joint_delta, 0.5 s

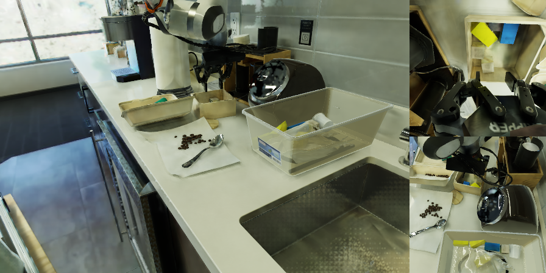R joints -1 56 24 -70 -13 137 -44, 779 236 86, 17 23 -96, -87 48 -4, 54. Camera 79 -440 377, 61 65 -45, 70 -71 -6

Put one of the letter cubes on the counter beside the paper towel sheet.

R519504482514486486510499
